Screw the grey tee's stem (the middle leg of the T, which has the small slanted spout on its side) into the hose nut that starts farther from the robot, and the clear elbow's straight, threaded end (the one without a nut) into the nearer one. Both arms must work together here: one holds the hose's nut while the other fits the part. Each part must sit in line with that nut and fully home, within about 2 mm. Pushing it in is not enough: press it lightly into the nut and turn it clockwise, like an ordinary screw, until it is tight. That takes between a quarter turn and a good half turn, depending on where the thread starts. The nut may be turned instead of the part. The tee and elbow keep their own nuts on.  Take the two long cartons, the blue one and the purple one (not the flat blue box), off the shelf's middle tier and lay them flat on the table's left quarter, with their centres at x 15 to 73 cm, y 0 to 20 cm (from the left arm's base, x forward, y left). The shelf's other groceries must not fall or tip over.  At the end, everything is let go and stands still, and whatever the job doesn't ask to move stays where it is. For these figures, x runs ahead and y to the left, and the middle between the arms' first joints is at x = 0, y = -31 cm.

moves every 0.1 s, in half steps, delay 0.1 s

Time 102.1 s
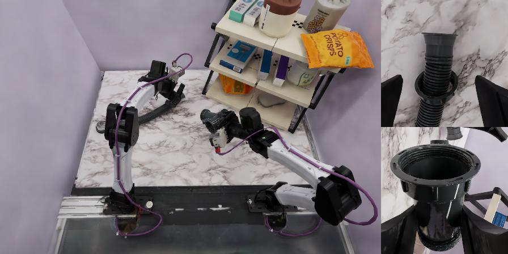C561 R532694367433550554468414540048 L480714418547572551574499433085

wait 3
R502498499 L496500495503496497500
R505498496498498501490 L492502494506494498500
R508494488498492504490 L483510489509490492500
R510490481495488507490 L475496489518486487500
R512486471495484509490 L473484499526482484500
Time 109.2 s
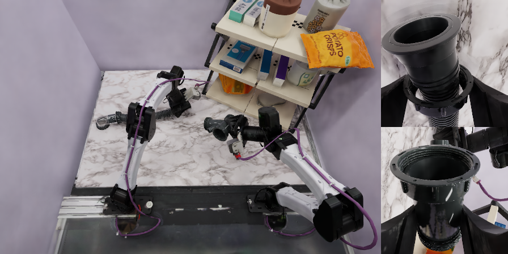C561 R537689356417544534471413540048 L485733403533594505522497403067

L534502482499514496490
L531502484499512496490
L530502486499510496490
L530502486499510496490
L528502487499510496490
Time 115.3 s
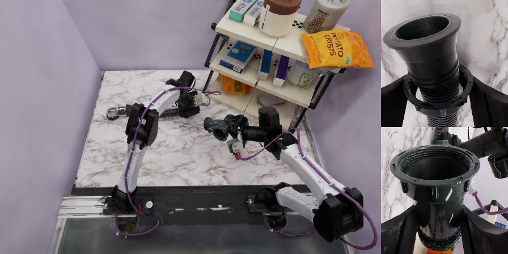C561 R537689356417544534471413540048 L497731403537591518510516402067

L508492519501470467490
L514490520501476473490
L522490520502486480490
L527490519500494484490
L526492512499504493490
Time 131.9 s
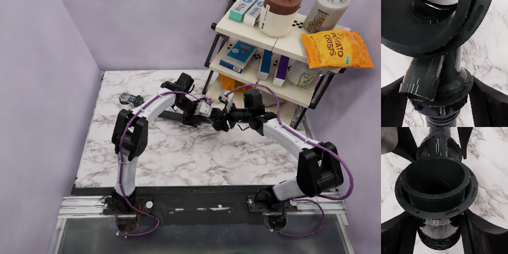C561 R528699369418546534543510590048 L512711376569571488469515406067

R503494510438538526490 L525486489497504490500
R505498506440538525490 L525486489497504490500
R504498507441538523490 L524486491497504490500
R505498509441536520490 L524486491497502490500
R505500509441536520490 L522486492498502491500
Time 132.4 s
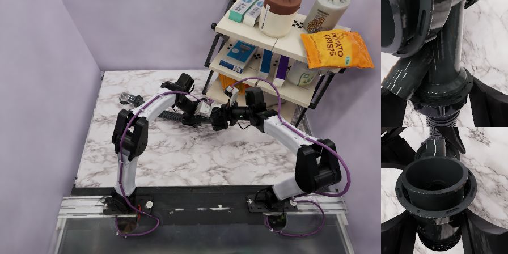C561 R528698369418546534554542573048 L513711375569571487468514406067

R505502509441536520490 L522488492498502491500
R504504507441536520490 L522488492498502491500
R503504510441536520490 L520488493498502491500
R503504510440538522490 L522488495499504490500
R503504510437540521490 L523486496502504490500
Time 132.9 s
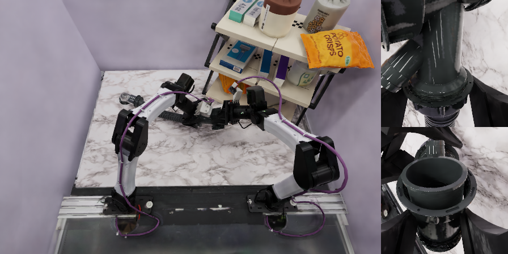C561 R528698369418546534557566549048 L512711375569571487469512406067

R505504509437540521490 L524486498504506489500
R505504509437538521490 L523486499505506491500
R504506507439536520490 L523486499505506491500
R502506506441534520490 L522488498504506492500
R502506506441534520490 L522488498504506492500
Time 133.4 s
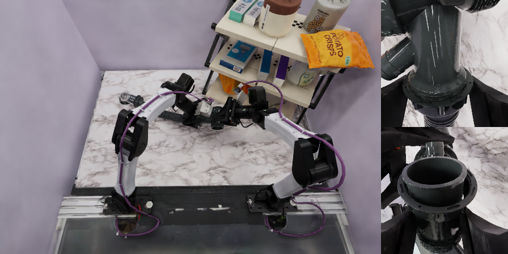C561 R529698370419548534554583512048 L513711375570570487470512405067

R501506504441534520490 L522488498504506492500
R500500500500500500490 L521488500505506491500
R500500500500500500490 L523486502507506489500
R503500500 L524486504508508488500
R504498499 L524486504508508488500
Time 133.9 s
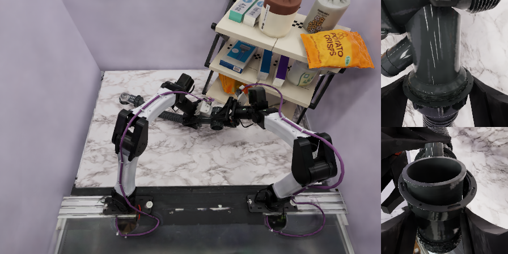C561 R528698369419548533552586502048 L512711374569571486470510405067

R506498498 L524486504507508489500
R506498498 L524486504507508489500
R506498498502500499539 L524486504507506489490
R506498498502500499539 L524486504507506489490
R506498498502500499531 L517488504508506491490
R505500496 L492498515507498499490
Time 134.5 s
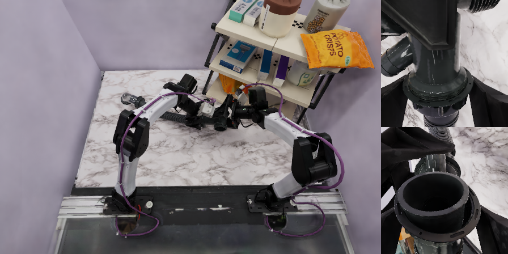C561 R528698370419548533552586503085 L518709372573567483466512407067

R505500496 L475506523507494505490
R505500496 L472508523504492507490
R505500496 L473510520504492507490
R505500496 L475510513502492509490
R503498497 L479510510501494507490
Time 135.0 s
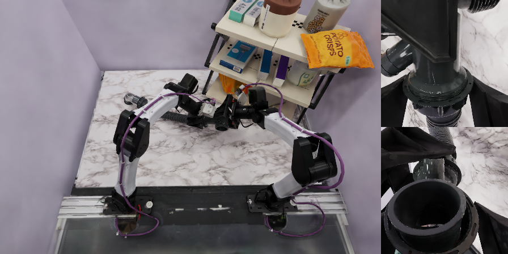C561 R528698370419548533552585504085 L519708373574565483465516407067

R506498495 L483510504499496508490
R510498494 L487510500499496508490
R525490487 L490508498499498508490
R539484481 L492508496498498507490
R555472475499500498500 L493506495
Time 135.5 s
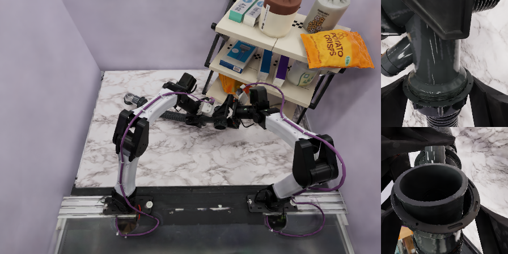C561 R530696369419548534552585505085 L517709374573567486467516407067

R561464467502498499500 L496504493
R553462466509494495500 L498502494
R542460470516494491500 L500504494
R526462478527494485500 L502514496499500508490
R517460489536494480500 L503524497501502517490
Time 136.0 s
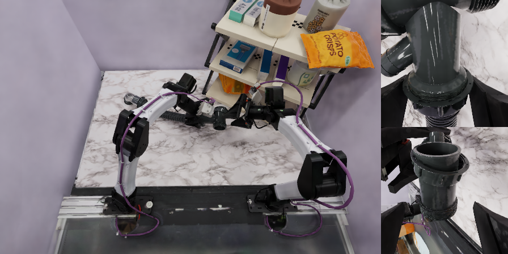C561 R541690365422548539556583510085 L516709374572568485467515407067

R513460500543496477500 L505544496502502530490
R515464508546502474500 L509560495503504541490
R515466511548504473500 L510584494503506550490
R512468511548504473500 L507598489502506556490
R512470514548504470500 L499596490502504556490
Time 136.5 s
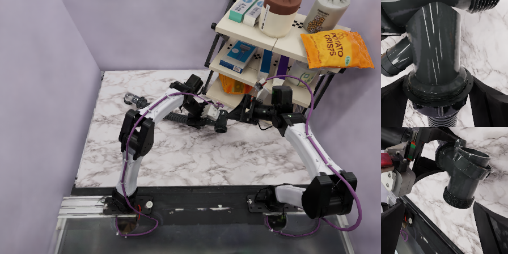C561 R544680363427545551564570532085 L517715374558580487464511407067

R514476517548506470500 L494588492504502554490
R515482521544512468500 L489572496503500547490
R516484523543516467500 L489562499504500539490
R518482524541522465500 L489548499500498528490
R520482527541526465500 L489538496500498521490
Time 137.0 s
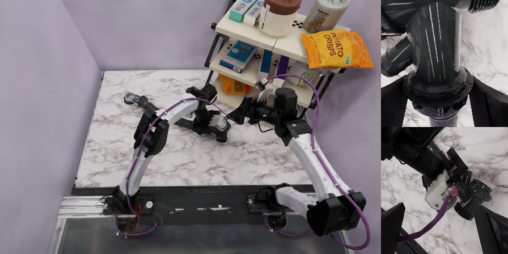C561 R545674363435540565575547546085 L518727373537592488458505409067

R524482529541530465500 L489534493497498518520
R527480532541534465500 L488532492497498515520
R528478534541536465500 L488532492496498514517
R528474534543536467500 L491534489493498511500
R532472535543538467500 L494532487493498511500
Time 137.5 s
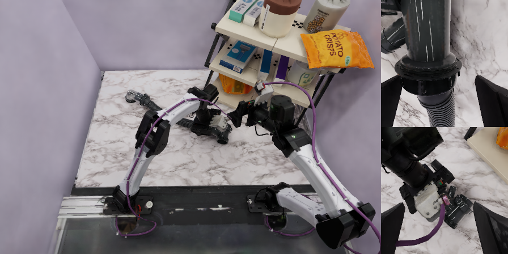C561 R547670363451534580587519545085 L517728374533594490459505409085

R534470534544540468500 L494530487492498509500
R537466534542544472500 L495522488494498508500
R537464534540548477500 L496506493
R541462536537552482500 L495480497
R544462536537556488500 L493460501
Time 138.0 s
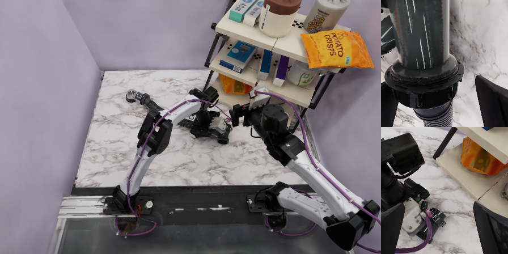C561 R550666365470521593595493532085 L515732374529595488460501408085

R545464535534560490500 L482436507
R543470532532560491500 L472418510500498497500
R535478526525548495500 L474430506
R535478520524546498500 L456428513503490497500
R535476520526546499500 L447420518505484496500
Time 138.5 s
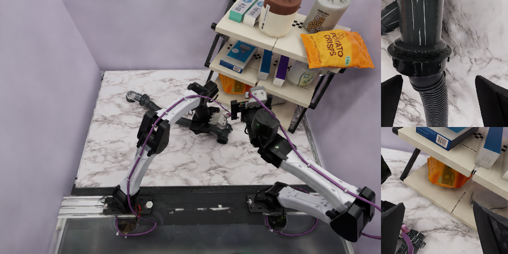C561 R555661369497505600598482504085 L514724375528595488461500408085

R527482517521540500500 L447416518505482496500
R525486518521540503500 L437400524508472494500
R530484517522540505500 L434392530512466493500
R528484515522538508500 L438396529514466491500
R528488515523536509500 L434396530514464491500
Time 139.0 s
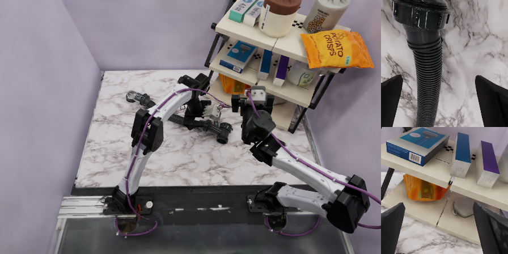C561 R559657373518492598596481481085 L504716378528595491474499403086

R531486516524536513500 L431402529512462493500
R530488517523532515500 L435410528510464494500
R533490517523532515500 L432406528512460493500
R533490514522530513500 L430400525514458491500
R532492513519528513500 L435404518515462493500
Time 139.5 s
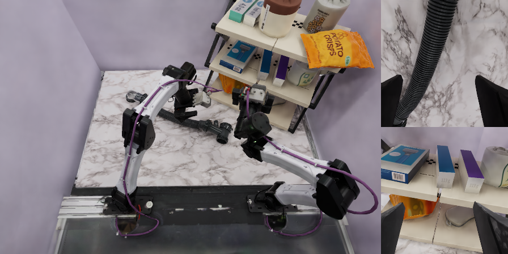C561 R563654376535481592592489463085 L492706383530595499497500400086

R526496509515522511500 L430400517516460491500
R522494508512518511500 L429400515516460491500
R516496507511514509500 L437410511516464491500
R509500508506510508500 L430410509516460491500
R504502507502506506500 L427410506516458491500
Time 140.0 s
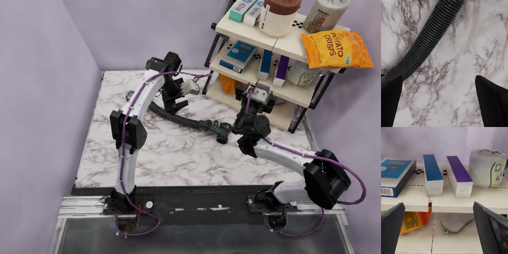C561 R567653377545476586588497452085 L480696386530595509521503402086

R501502507501504504500 L436418501515464493500
R499502508 L430416501515462493500
R499502508 L427414504516460491500
R499504508 L437418503516464491500
R500504506 L429414499519460492500
